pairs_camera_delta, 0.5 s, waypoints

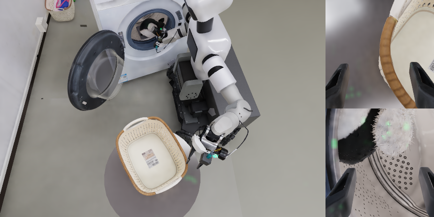R -35 -536 1377, -35 -59 73, -79 -24 -57, 41. L 115 206 743, -42 83 38, -90 -44 -3, 41. Camera 1438, 4 -42 -91

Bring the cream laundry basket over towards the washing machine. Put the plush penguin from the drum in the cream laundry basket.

R: position x=+0 y=-2 z=+0 rotation rx=+0.7 ry=+2.2 rz=-1.5 | L: position x=-6 y=+7 z=-4 rotation rx=+1.5 ry=+0.8 rz=-3.1
